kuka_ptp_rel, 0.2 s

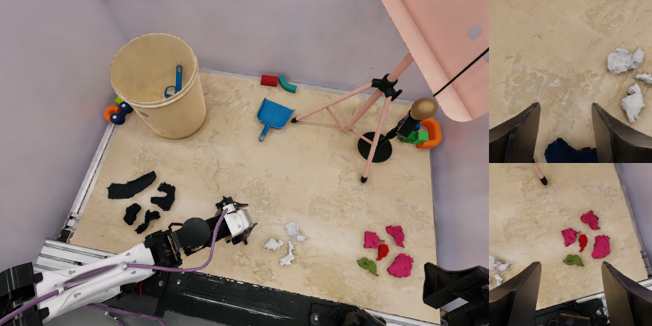R joints -24 43 77 -71 -7 -5, 165 -350 315, 79 -22 -58, -26 -97 0, 59. L joints -52 77 22 36 -1 3, 226 9 101, 57 -76 -32, -80 -59 -2, 50. Camera 150 5 751, 32 7 -94, 19 -98 0

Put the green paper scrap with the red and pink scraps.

R: GRIP(59.9)
L: PTP_REL {A1 4.08, A2 -4.87, A3 -2.67, A4 -0.78, A5 1.39, A6 0.26}
